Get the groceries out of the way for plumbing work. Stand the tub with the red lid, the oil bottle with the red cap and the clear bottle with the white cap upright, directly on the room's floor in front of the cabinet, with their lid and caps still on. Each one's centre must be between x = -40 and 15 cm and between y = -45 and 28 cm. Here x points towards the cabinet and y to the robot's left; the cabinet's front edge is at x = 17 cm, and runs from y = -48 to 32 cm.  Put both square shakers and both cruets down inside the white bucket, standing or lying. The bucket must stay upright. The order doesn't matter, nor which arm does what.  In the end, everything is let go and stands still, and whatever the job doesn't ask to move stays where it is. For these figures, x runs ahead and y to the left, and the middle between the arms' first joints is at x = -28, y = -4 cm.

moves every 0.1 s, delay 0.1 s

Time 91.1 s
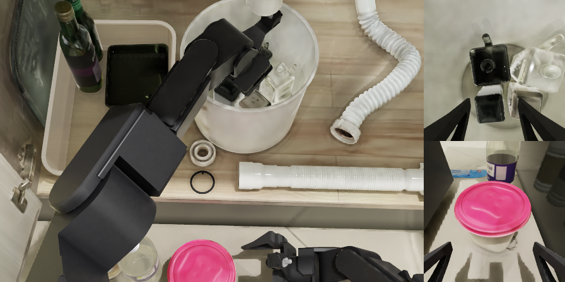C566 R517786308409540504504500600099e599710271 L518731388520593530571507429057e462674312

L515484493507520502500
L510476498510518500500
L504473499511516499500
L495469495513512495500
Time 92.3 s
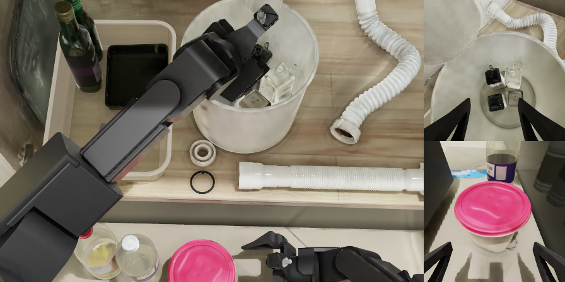C566 R517786308409540504504500600099e599710271 L517699378539568562569524431057e435685304

L491494484501485489500
L492497484500485489515
L493496484501484490515
L498496482501485490537
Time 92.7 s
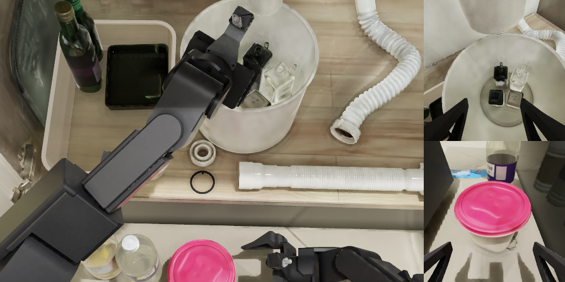C566 R517786308409540504504500600099e599710271 L510696375530562573587515452066e435693300

L500497481500486489530
L500500487499492493518
L499501488499496496500
L494501490500495497500
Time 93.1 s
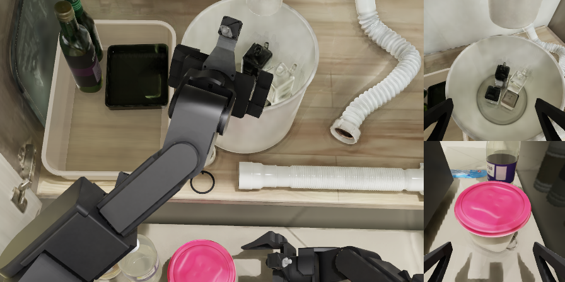C566 R517786308409540504504500600099e599710271 L509695371523559578595506468099e439699297

L496502488500495497500
L497503489499496497500
L499502489499497497500
L497502489500496497500
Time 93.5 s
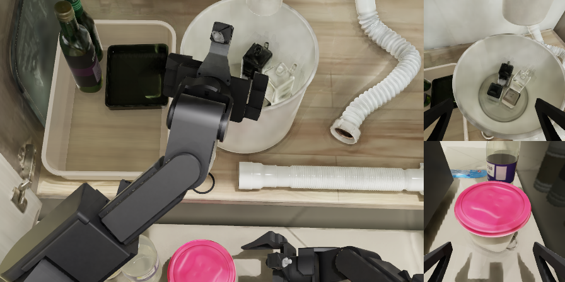C566 R517786308409540504504500600099e599710271 L507694368518558579597503475099e440701296

L498503489500496497500
L500504492e497501499
L502504494e497498500
L501503496
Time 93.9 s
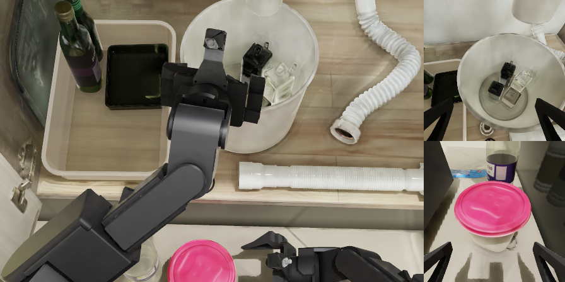C566 R517786308409540504504500600099e599710271 L506695366516557580598500481099e440702295

L496500499
L496500499
L495500499
L496500499
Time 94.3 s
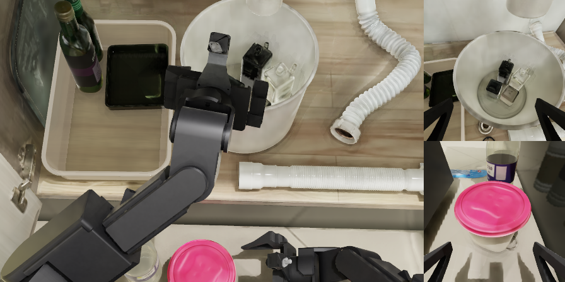C566 R517786308409540504504500600099e599710271 L507695365516558580598500480099e440702295

hold
hold
hold
hold
